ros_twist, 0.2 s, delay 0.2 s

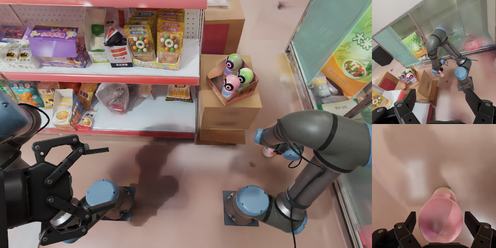R 378 -566 114, 14 -1 -99, -99 9 -14, 87. L -72 97 889, 40 -77 -50, -88 -18 -44, 88. Camera -169 -32 1239, 51 1 -86, 4 -100 1

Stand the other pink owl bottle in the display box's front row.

right_twist: {linear: {x: 0.000, y: 0.000, z: 0.000}, angular: {x: 0.00, y: 0.00, z: 0.00}}
right_gripper: {position: 0.084}
left_twist: {linear: {x: 0.000, y: 0.000, z: 0.000}, angular: {x: 0.00, y: 0.00, z: 0.00}}
left_gripper: {position: 0.088}
